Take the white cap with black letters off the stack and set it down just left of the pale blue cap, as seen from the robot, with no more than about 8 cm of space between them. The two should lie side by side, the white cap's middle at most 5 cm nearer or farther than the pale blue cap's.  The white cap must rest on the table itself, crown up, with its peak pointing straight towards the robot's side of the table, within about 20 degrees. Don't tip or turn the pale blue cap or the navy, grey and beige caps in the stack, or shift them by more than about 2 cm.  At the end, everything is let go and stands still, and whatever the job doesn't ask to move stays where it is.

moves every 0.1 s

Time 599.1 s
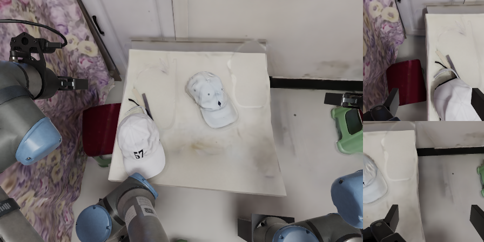C569 R598643317505587549599502488087 L414643334502587549600501493088

L508509497499499500462
L516519494498499500462
L530536489493494499463
L537547486488490498480
L542557484481484497500
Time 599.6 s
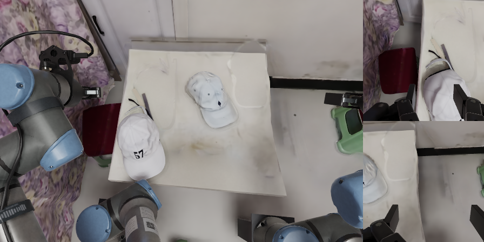C569 R598643317505587549599502488087 L425656330500592539600499502050

L539561485476481496500
L536566486475480496500
L533568486475480496500
L525567489481485497500
L518565492486489497500
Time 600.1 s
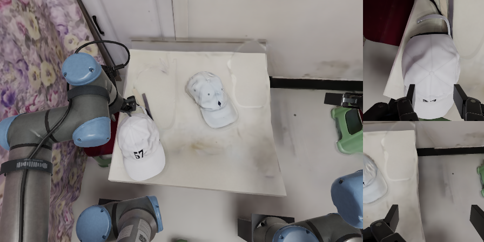C569 R598643317505587549599502488087 L440686324499600504595499531050

L509551496494495499500
L505538498497497499500
L502518500
L500508500
hold
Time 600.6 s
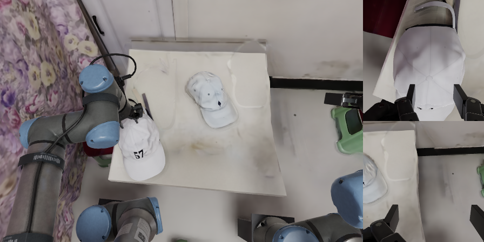C569 R598643317505587549599502488087 L442698323500600500594500534050

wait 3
L499510498500501500500
L498519496
L497527495500502501500
L497527497
L498523498
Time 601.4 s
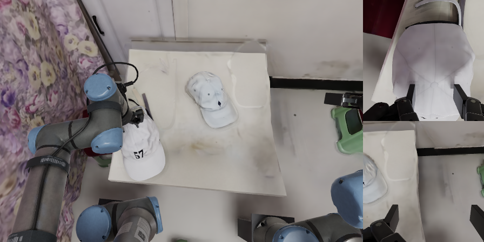C569 R598643317505587549599502488087 L441708322500600500595500533050

L500518499
L500512499500501500484
L500509500500501500484
L500505500500500500460
L500503500500500500465
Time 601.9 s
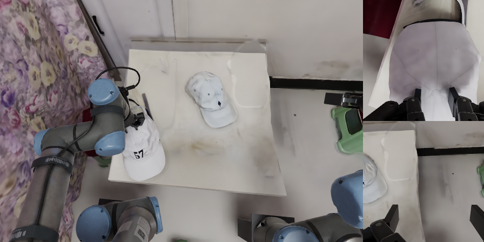C569 R598643317505587549599502488087 L441712321500600500595500532025

L500502500500500500467
L500501500500500500484
L500501500499500500484
L500500499499500500484
hold
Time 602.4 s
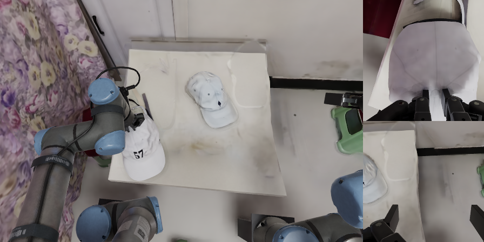C569 R598643317505587549599502488087 L441712322500600500595500532017

hold
hold
L500489500
L500478500
L500457503
L501444506
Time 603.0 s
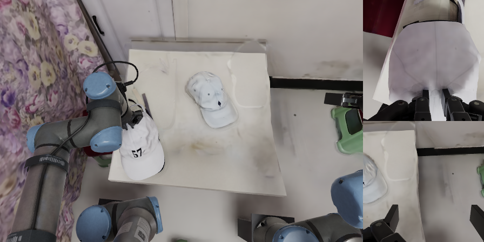C569 R598643317505587549599502488087 L441703322500600499595501532017

L507438522
L512442535501501500490
L519460553501502500490
L521473561501503500490
L524490568500504500490
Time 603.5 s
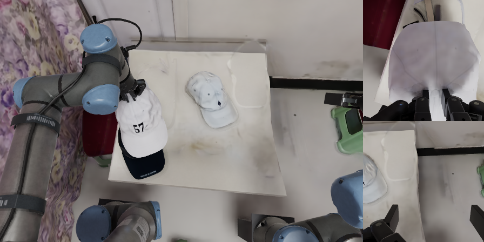C569 R598643317505587549599502488087 L448682342500600500596500529017

L524495569500505500490
L525501569500505500490
L525502569501505500490
L524513566501504500490
L523523565500504500490
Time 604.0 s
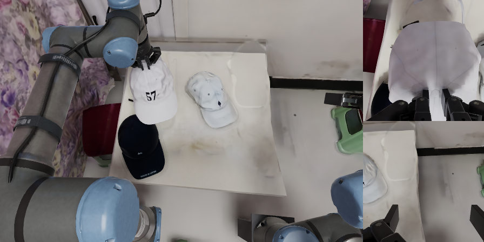C569 R598643317505587549599502488087 L459684373500600501598500522017

L518542552
L515554543500502500490
L509563523
L506563513
L502551503
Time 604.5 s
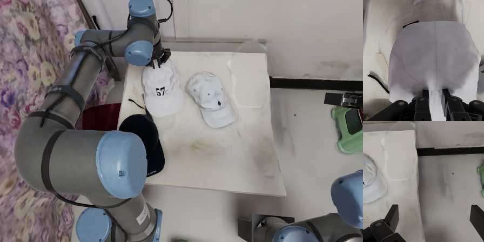C569 R598643317505587549599502488087 L464709388500600501598500520017

L502540502
L501526500
L501521500
L501514500
L501511500
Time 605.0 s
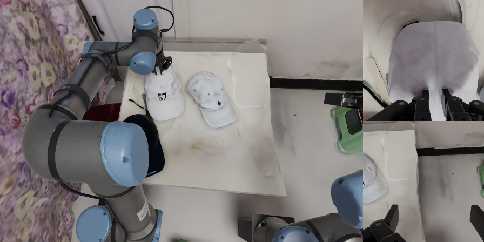C569 R598643317505587549599502488087 L464720388500600501598500520017

L501506500
L501503499
L501502499
L501502499
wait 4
L501501499500500500534
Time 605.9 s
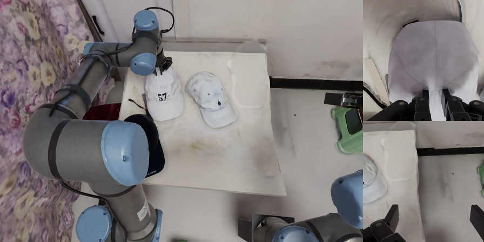C569 R598643317505587549599502488087 L464720388500600501598500520017

L501501499500500500534
L501495499500500500540
L501489500500500500540
L500474499500500500540
L500463499500500500534
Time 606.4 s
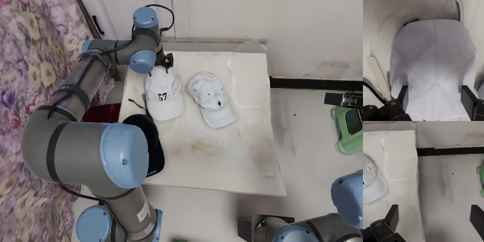C569 R598643317505587549599502488087 L464716387500600500598500520073

L500448496501500500521
L500441494501500500508
L499439489
L499442486
L499453486
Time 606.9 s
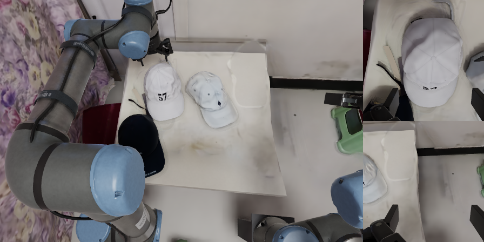C569 R598643317505587549599502488087 L464691383500600501598500520088

L499462487
L499481493
L499491497
hold
hold
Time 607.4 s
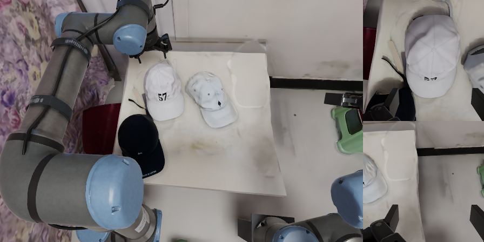C569 R598643317505587549599502488087 L464684380500600501598500520088

hold
hold
hold
hold
hold
